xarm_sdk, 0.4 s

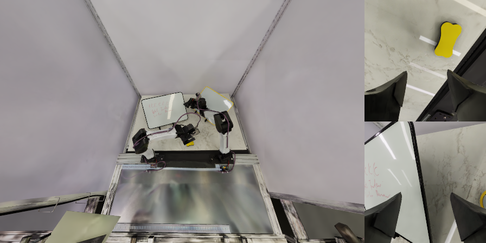R 519 -15 128, 72 66 -21, 44 -66 -61, 82. L 156 14 90, 22 -28 -93, -91 -42 -9, 69. Camera -165 16 949, 50 2 -86, 1 -100 -2
right.set_servo_cartesian([519.5, -14.5, 128.3, -109.1, -50.1, -32.3])
right.set_gripper_position(809)
left.set_servo_cartesian([156.3, 13.5, 89.5, -174.5, -20.3, -67.3])
left.set_gripper_position(673)

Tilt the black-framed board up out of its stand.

right.set_servo_cartesian([534.0, -6.3, 141.3, -100.4, -52.1, -35.4])
right.set_gripper_position(814)
left.set_servo_cartesian([131.4, 1.9, 83.6, -179.5, -14.5, -75.1])
left.set_gripper_position(678)
